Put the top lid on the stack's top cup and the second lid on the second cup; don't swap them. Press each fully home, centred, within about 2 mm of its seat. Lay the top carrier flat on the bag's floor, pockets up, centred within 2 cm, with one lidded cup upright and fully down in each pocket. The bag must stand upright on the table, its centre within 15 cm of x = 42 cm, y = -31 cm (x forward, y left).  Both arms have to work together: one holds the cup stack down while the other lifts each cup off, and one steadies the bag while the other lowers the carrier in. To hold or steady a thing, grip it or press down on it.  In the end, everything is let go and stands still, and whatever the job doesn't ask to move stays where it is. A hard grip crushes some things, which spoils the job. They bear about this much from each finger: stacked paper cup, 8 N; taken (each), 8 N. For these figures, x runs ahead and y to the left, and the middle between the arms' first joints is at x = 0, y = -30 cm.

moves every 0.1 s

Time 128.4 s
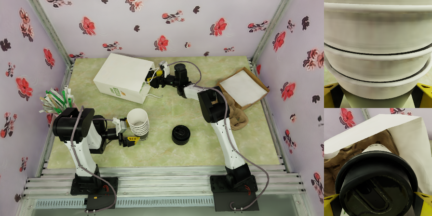C559 R483718437410522538543532584073 L467720352597518519520498402073

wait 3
R499497499500499502500
R499495499499499504500
R499495498498500505500
R499495498499500505500
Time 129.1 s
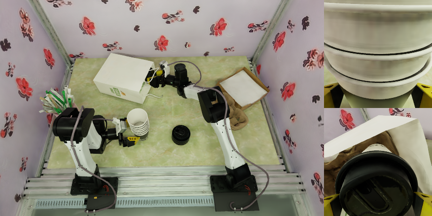C559 R483718437410521538543535583073 L467720352597518519520498402073

R499497497499499505500
R500500496498499504500
R500503495498499503500
R500506495
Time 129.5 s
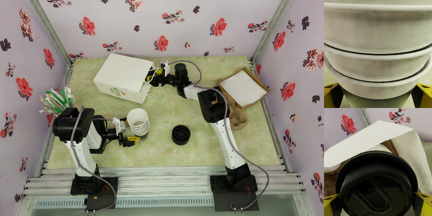C559 R483716438410519539543538582073 L467720352597518519520498402073

R500507494
R500508494
R500508494
R501508494
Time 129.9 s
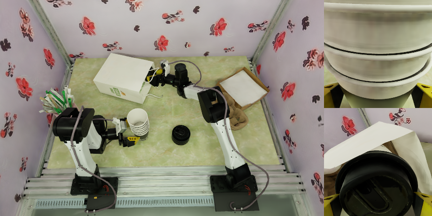C559 R483716438410518539543538582073 L467720352597518519520498402073

R501508494
R500508494
R500507495
R500503496
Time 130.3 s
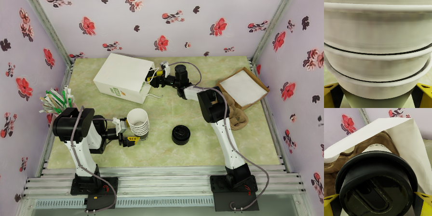C559 R484718437410518539543539582073 L467720352597518519520498402073

R499501497
R499499498
R499498498
hold
